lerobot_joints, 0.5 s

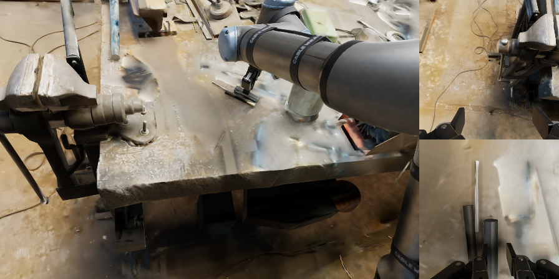R joints -88 -123 -86 -61 90 -41, 680 -421 29, 1 0 -100, 68 -73 0, 28. L joints -45 -53 -111 -86 70 41, 375 366 369, 46 -3 -89, 1 -100 3, 87. Camera 76 0 699, 52 -28 -81, -29 -95 14
{"right_j1.pos": -88.2, "right_j2.pos": -122.9, "right_j3.pos": -86.1, "right_j4.pos": -60.7, "right_j5.pos": 90.0, "right_j6.pos": -41.2, "right_grip.pos": 32, "left_j1.pos": -44.7, "left_j2.pos": -53.5, "left_j3.pos": -111.5, "left_j4.pos": -86.1, "left_j5.pos": 69.7, "left_j6.pos": 40.6, "left_grip.pos": 100}

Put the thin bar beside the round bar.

{"right_j1.pos": -87.9, "right_j2.pos": -122.8, "right_j3.pos": -87.1, "right_j4.pos": -60.1, "right_j5.pos": 90.0, "right_j6.pos": -41.0, "right_grip.pos": 32, "left_j1.pos": -44.7, "left_j2.pos": -53.5, "left_j3.pos": -111.5, "left_j4.pos": -86.1, "left_j5.pos": 69.7, "left_j6.pos": 40.6, "left_grip.pos": 100}
